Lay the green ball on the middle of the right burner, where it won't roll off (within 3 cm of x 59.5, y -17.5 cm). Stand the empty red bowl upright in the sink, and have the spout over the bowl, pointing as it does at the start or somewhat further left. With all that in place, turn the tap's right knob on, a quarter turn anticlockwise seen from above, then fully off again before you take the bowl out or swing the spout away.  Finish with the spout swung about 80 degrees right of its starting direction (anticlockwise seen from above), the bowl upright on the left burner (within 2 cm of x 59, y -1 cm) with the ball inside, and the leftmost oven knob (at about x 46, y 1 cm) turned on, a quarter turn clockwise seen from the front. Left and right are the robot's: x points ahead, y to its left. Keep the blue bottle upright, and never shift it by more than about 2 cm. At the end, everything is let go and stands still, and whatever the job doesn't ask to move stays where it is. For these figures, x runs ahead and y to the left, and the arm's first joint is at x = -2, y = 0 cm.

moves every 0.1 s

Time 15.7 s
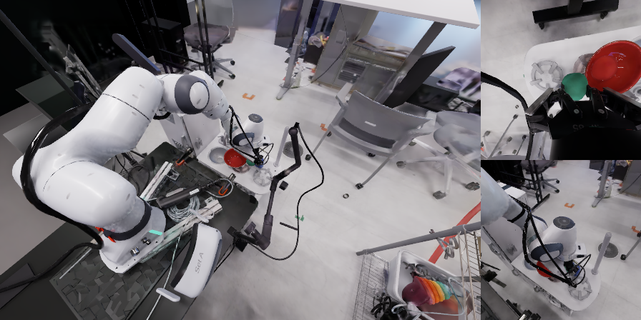C556 R522731407501600497424502565048e455582366

R523486490503489502490
R529487487503487501490
R522487493503490501490
R525489492503490502490
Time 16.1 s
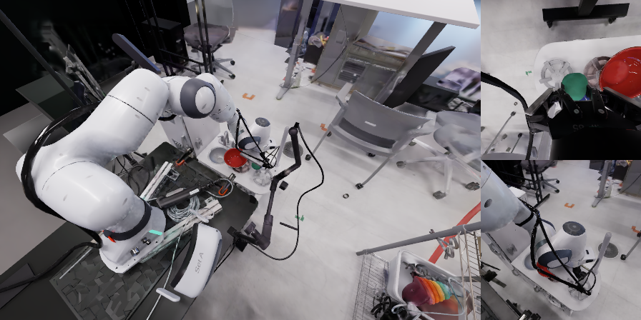C556 R530731400501600497419502558048e460582363

R527491491503488502490
R529493490503488502490
R526505491503489502490
R522518494503491502490
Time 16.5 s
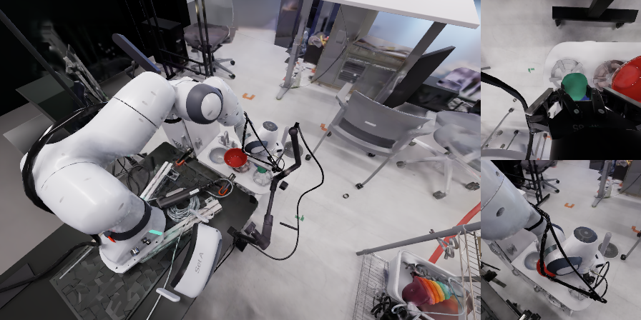C556 R539732393501600497414502550048e466583359

R513528501503493502490
R507531508502494502490
R504529512502495501490
R504521515503496501490
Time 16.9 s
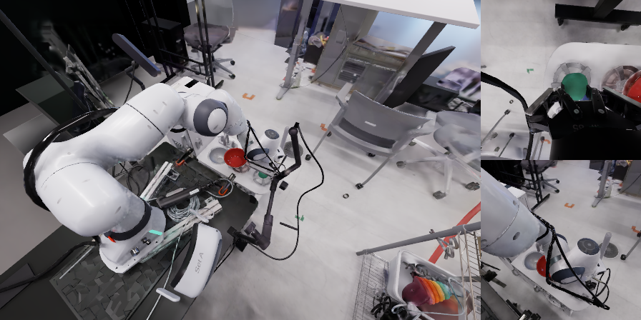C556 R540741390500600497412501548048e469591356

R504515515503497501490
R505510515503498501490
R506506514503498501490
R505504513503499501490
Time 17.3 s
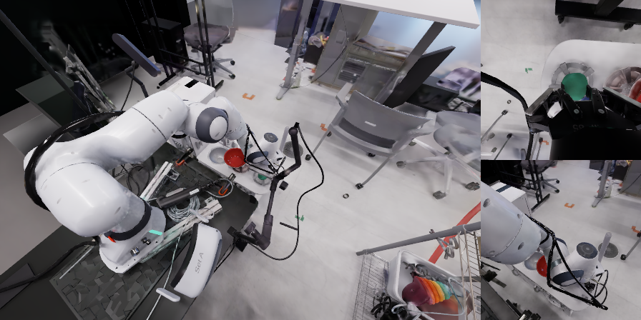C556 R540747391500600497411502546048e469598355

R505503512
R504502512
R504503512
R503503512
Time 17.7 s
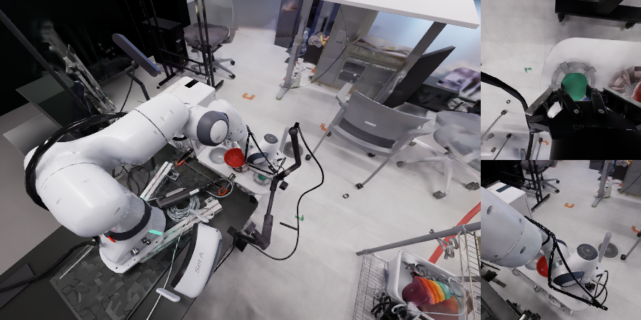C556 R541749391500600498411501546048e469600355

R502502511
R502502510
R501501508501499501529
R500500507501500501529
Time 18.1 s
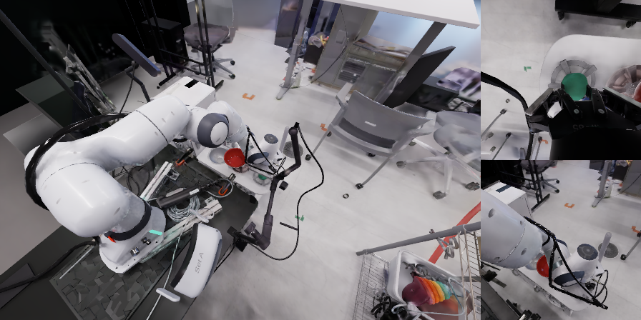C556 R541750392501600499411501546052e469602354

R500499506501500501529
R501497506501500501521e505499496
R502495507501500501513
R502494505
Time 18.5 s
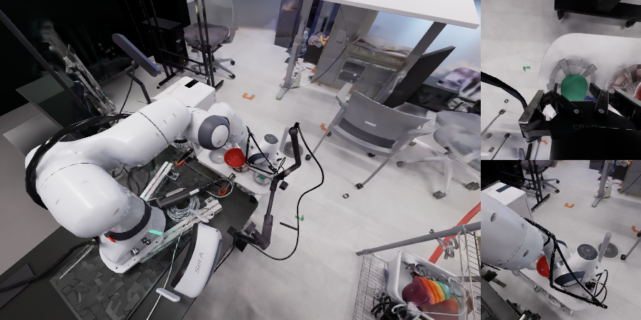C556 R541751393500600499411501546077e470603354

R501495503
R499496501
R498497501
R497497500
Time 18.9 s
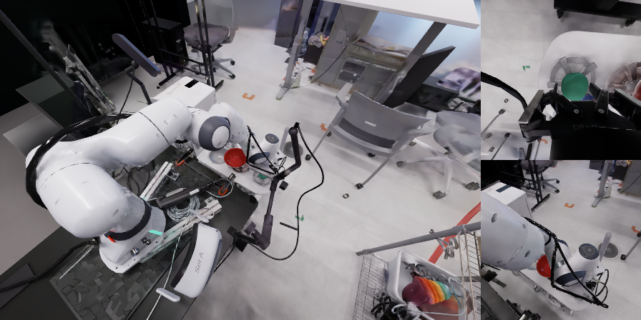C556 R542750394500600500411500546077e470603353

R498497500
R499497499
R499498498
R499498498
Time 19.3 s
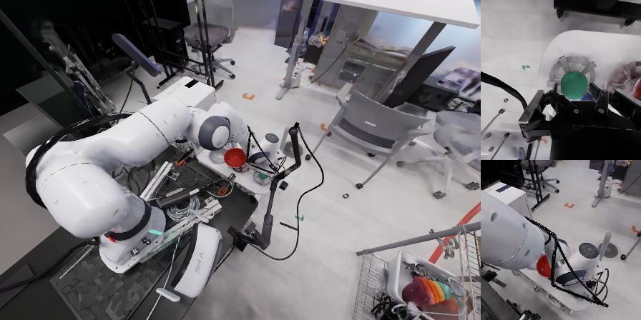C556 R542749395500600500411500546077e470602353

R498499497
R498499497
R499500498
hold
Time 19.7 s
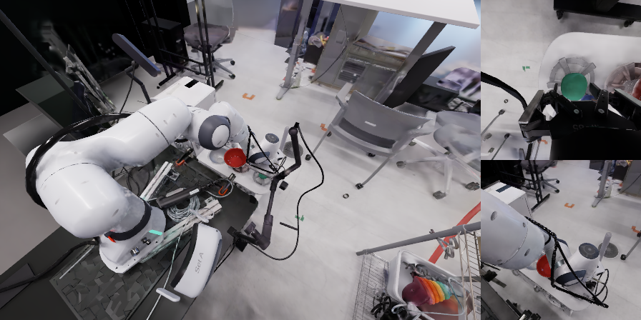C556 R541749394499600499411500546077e470602353

hold
hold
R498482501
R497464502501501500500
R485453506503507503500
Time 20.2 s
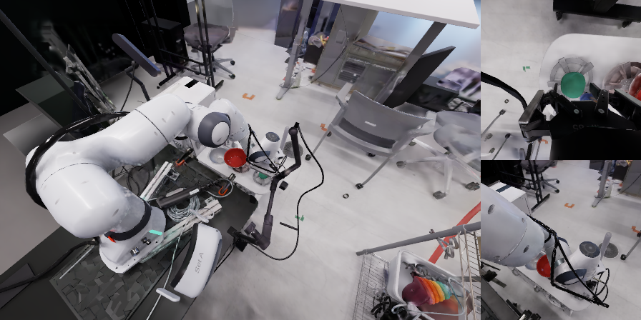C556 R541747394499600499411499547077e470599354

R473449510505513505500
R460457512507518507500
R453466511507520507500
R461477506505517505500
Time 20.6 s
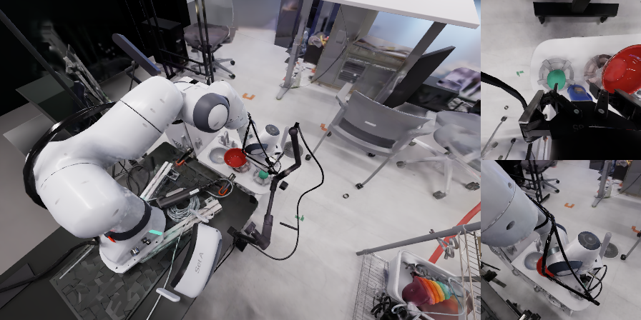C556 R531733399491599507420488559077e470583356

R462487504505517504460
R464494504505517503460
R466498504505516503463
R478499502504512501472
